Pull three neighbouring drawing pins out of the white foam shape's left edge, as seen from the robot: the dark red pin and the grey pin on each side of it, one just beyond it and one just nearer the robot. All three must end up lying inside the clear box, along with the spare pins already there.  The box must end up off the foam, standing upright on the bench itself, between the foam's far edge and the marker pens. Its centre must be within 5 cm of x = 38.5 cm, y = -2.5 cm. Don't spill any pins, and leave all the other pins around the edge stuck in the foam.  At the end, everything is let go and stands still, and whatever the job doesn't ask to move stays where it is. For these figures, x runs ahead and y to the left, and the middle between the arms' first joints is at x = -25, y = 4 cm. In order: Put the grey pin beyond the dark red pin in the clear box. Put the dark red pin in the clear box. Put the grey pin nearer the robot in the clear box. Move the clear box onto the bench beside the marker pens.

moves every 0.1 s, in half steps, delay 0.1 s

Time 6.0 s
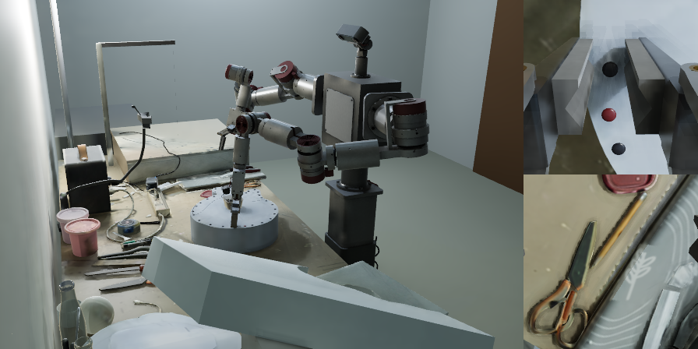C520 R466683808475596488416484551082e484640865 L478699667489599501497499600018e538618628

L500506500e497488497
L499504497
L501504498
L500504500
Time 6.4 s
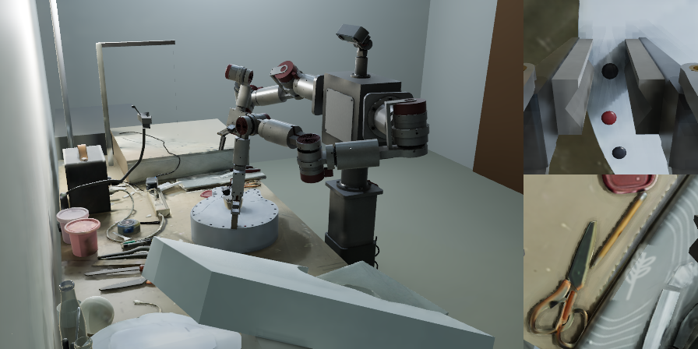C520 R466683808475596488416484551082e484640865 L478700667489599501497499600018e538617628

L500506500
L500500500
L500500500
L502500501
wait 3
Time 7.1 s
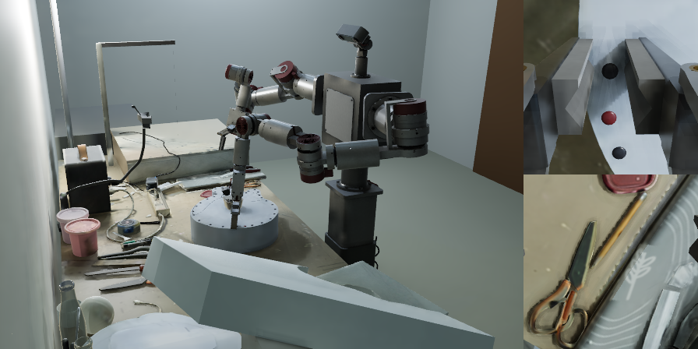C520 R466683808475596488416484551082e484640865 L478700667489599501497499600018e538617628

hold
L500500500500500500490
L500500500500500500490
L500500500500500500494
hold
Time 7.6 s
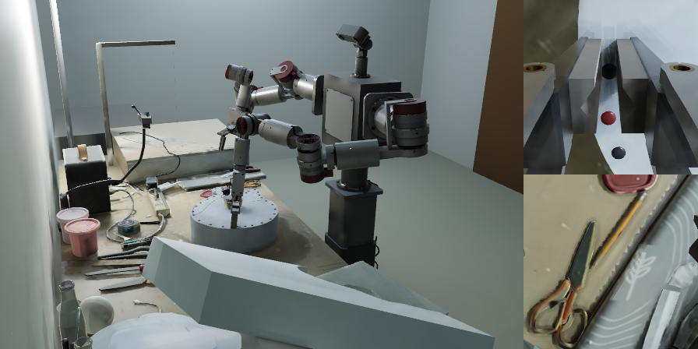C520 R466683808475596488416484551082e484640865 L478700667489599501497499600008e538617628

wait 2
L500498500
L500496500
L500488500
L500480500
L499476508
L496472518
